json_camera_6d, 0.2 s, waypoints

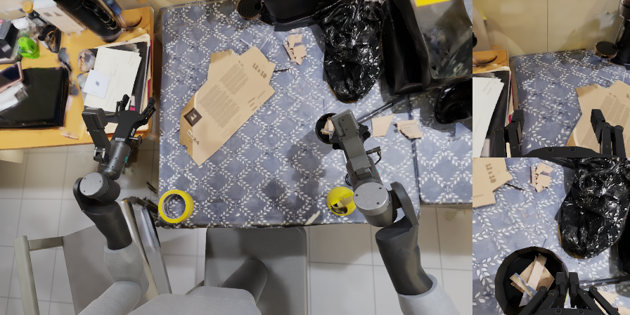R 271 -87 748, 4 -70 72, 84 -36 -40, 5. L -268 -158 821, 23 -90 38, 96 15 -23, 72. Camera 956, -20 -17 -97
{"right": {"position": [0.271, -0.087, 0.748], "rotation": [-0.535, -0.618, -0.576, 0.844, -0.362, -0.396], "gripper": 0.005}, "left": {"position": [-0.268, -0.158, 0.821], "rotation": [-0.152, -0.418, -0.896, 0.962, 0.146, -0.231], "gripper": 0.072}}

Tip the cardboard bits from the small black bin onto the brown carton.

{"right": {"position": [0.239, -0.103, 0.758], "rotation": [-0.604, -0.542, -0.585, 0.797, -0.405, -0.448], "gripper": 0.000}, "left": {"position": [-0.268, -0.158, 0.821], "rotation": [-0.152, -0.418, -0.896, 0.962, 0.146, -0.231], "gripper": 0.072}}
